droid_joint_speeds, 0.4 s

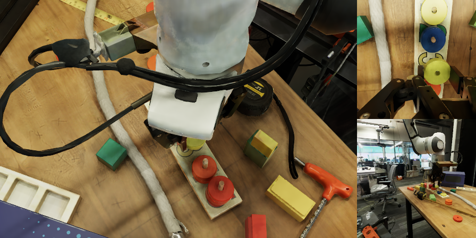R joints 0 18 7 -120 -2 137 -63, 577 72 59, -1 0 -100, -94 33 1, 35. Camera 777 203 560, -36 -29 -88, -66 75 2

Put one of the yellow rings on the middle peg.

[0.00, 0.02, 0.00, 0.00, 0.00, 0.03, 0.00, 0.79]
